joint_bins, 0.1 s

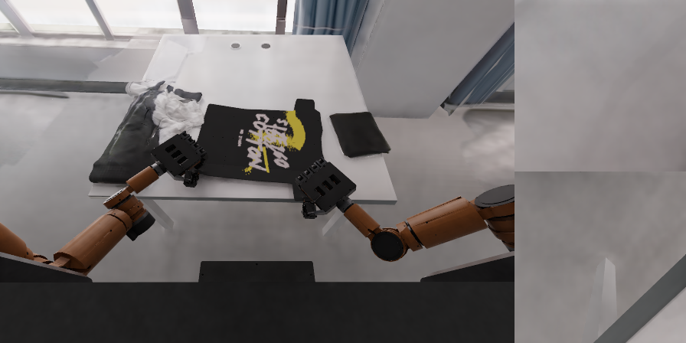R joints 120 -70 -10 75 -67 -73 -67, 463 -188 41, 6 -5 -100, -100 2 -6, 0, tips -98 -83 139, -88 -97 129, -43 -76 99, -37 -90 42, -18 -109 36. L joints -78 -95 -98 76 -131 -34 -27, 590 242 27, 7 4 -100, 99 -10 7, 0, tips -96 84 138, -87 97 129, -43 79 109, -37 91 43, -18 109 35. Torso joints 583. Base. Head 0 58. Camera 100 -1 794, 53 0 -85, 0 -100 0

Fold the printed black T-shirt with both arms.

128 128 128 128 128 128 128 0 128 128 128 128 128 128 128 128 128 128 128 128 128 128 128 128 131 133 129 121 132 131 0 128 128 128 128 128 128 128 128 128 128 128 128 128 128 128 128 128 128 128 128 128
